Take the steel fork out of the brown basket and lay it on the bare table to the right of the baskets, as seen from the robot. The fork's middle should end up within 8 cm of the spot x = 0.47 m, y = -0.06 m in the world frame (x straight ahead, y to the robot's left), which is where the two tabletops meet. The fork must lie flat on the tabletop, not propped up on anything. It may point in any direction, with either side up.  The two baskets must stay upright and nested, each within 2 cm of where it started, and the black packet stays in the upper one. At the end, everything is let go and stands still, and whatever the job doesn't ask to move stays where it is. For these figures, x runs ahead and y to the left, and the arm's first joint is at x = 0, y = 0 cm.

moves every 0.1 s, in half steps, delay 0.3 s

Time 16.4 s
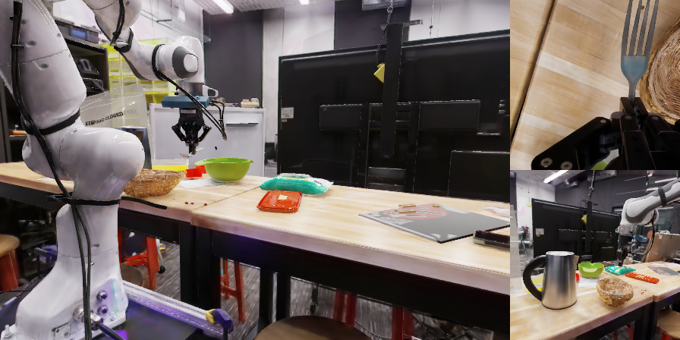C509 R447532504501600510400500510006e408443385

hold
R512500495500504500493
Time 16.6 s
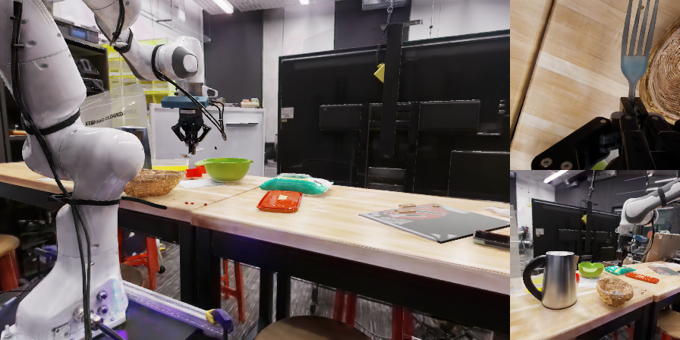C509 R446532504501600510400500510006e408443385

R525502490500508500493
R557506480497520501493
R584512471494530504493
R610522464491538504493
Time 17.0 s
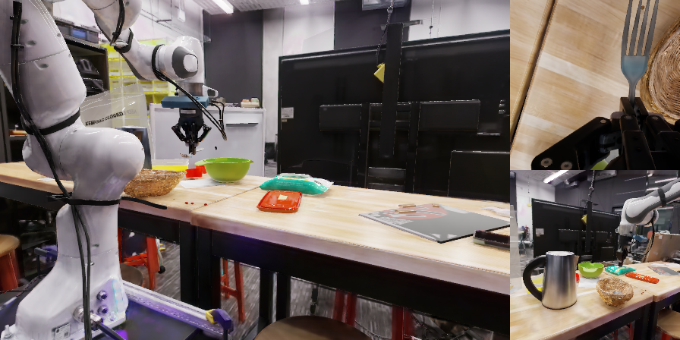C509 R447532504501600510401500511006e407443385

R624530464488542505493
R623552466488540505493
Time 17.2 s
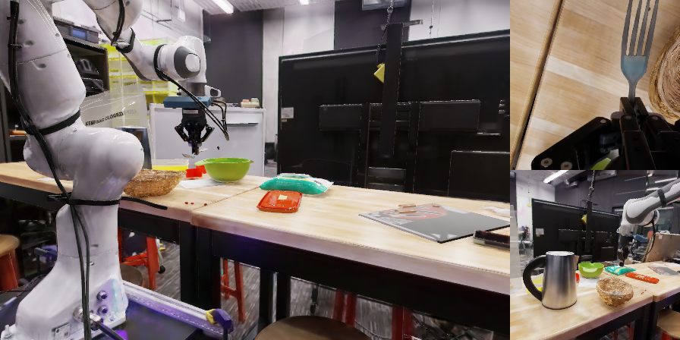C509 R452532501502600508402500517006e407443386

R618570470491536504493
R604592476491530504493
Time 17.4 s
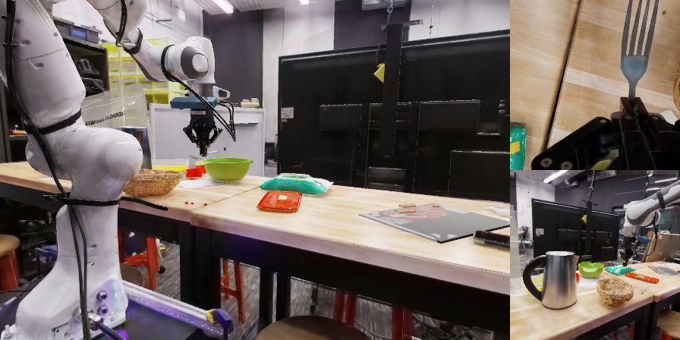C509 R459533499502600507403500525006e407443388

R596604483495524502493
R573608492497516501493
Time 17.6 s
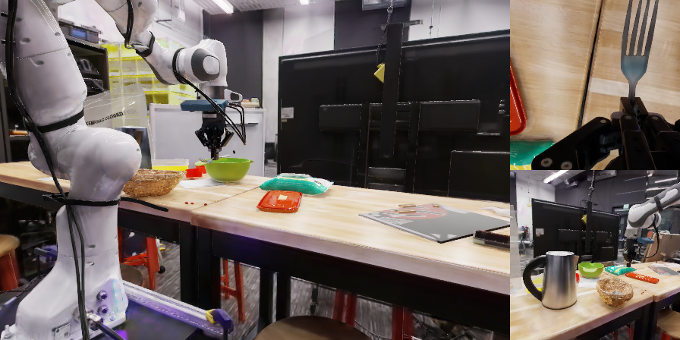C509 R468537495501600503406500535006e409442391

R553606498500512500493
R530594504503506499493
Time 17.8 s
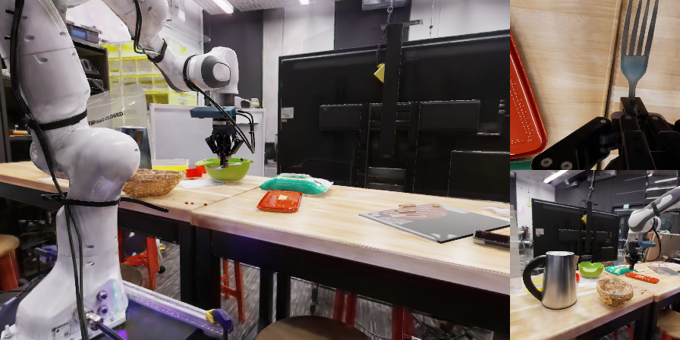C509 R478545492500600500410500544006e413442397

R513582505
R504562504
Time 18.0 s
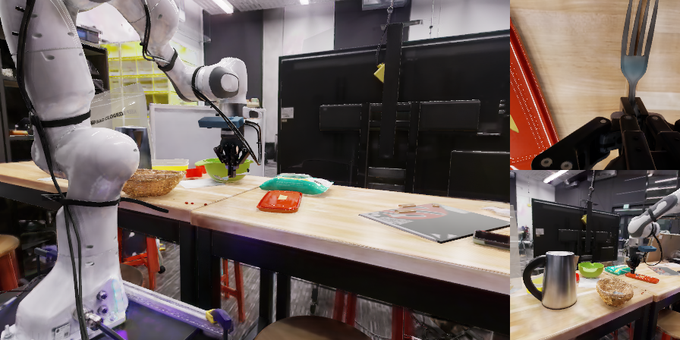C509 R481550491499600499411500546006e415442401

R501546503
R499532502
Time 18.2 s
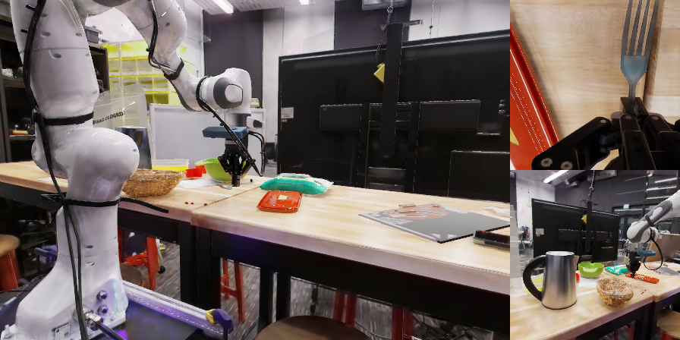C509 R484557491499600498412500548006e418442405

R499522502
R499514502
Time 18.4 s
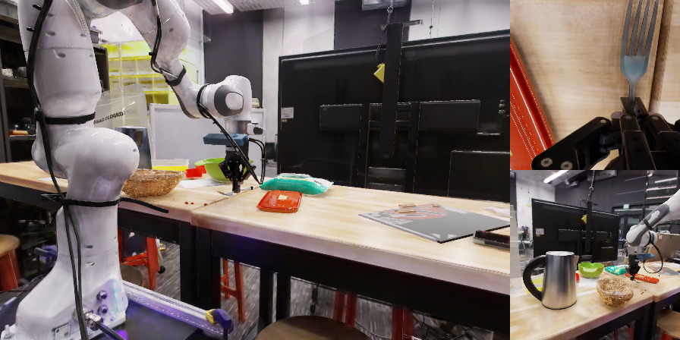C509 R484562491500600497412501548006e419442408

R499510502
R499508502
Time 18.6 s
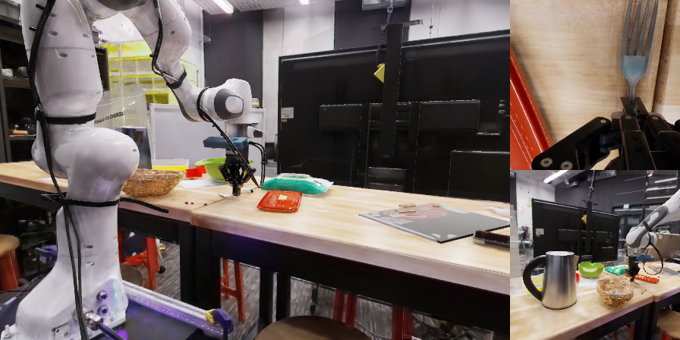C509 R484564491500600497412501548006e420442409

R499508502
R497508501
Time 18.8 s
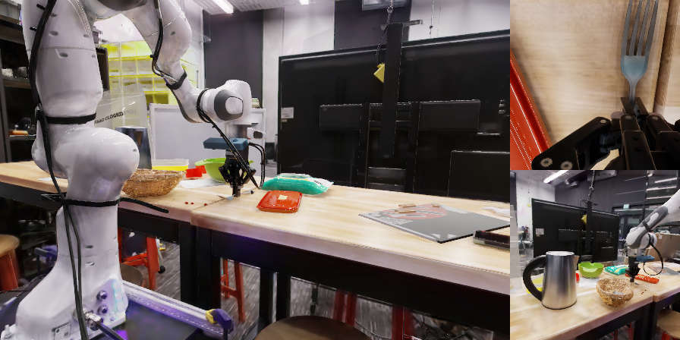C509 R484564491500600497412501548006e420442409

R495504502
R492502503
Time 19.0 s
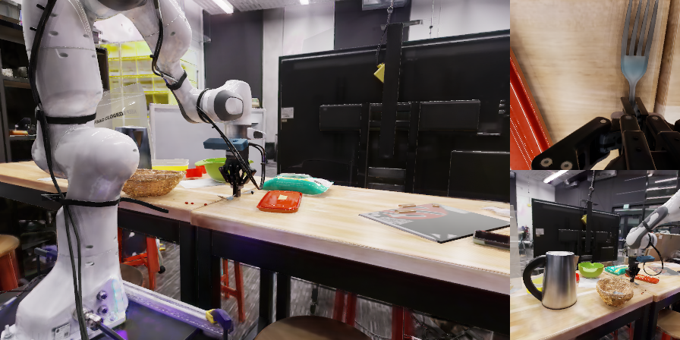C509 R485564491500600498412501548006e420442409

R493502501
R493502501
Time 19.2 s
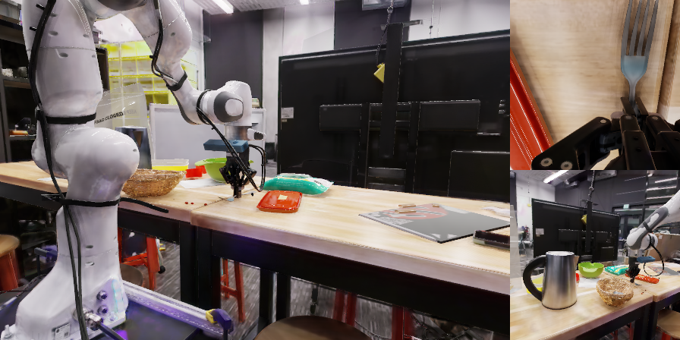C509 R485565491500600499413501549006e420442409

R494502499
R495502497
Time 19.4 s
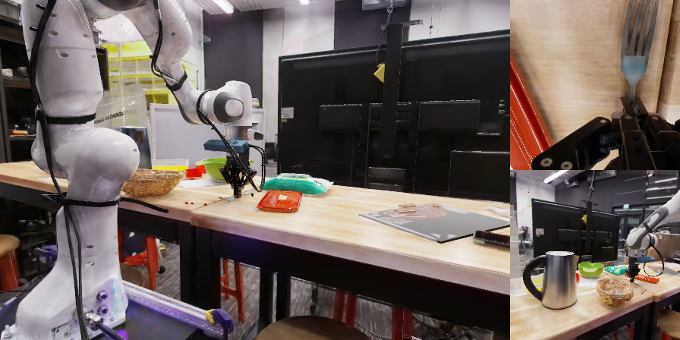C509 R485565492500600500413500549006e420442409

R495502497
R495502497
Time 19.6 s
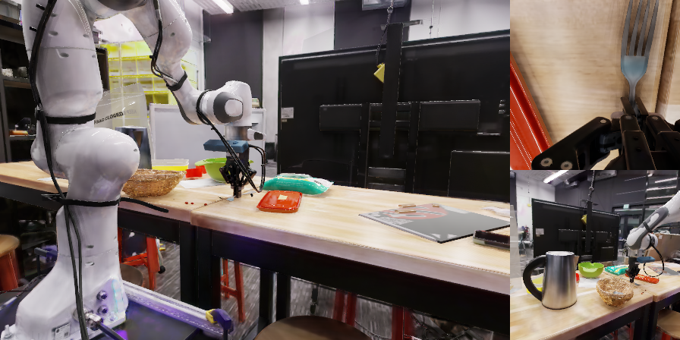C509 R485565492500600500412500548006e420442409

R497502496
hold
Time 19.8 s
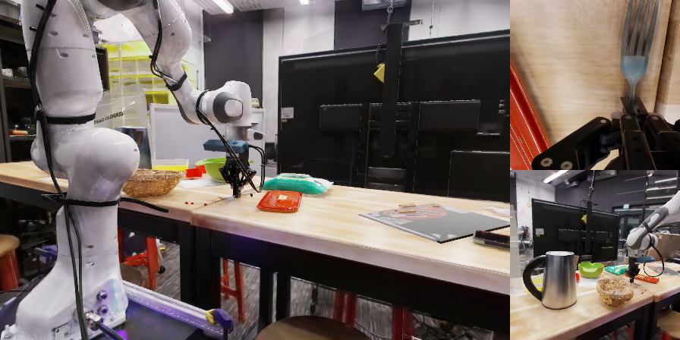C509 R484565492500600501412500548006e420442408

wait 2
R499502497497500501525
R499502497497500501525
R499500497497500501525
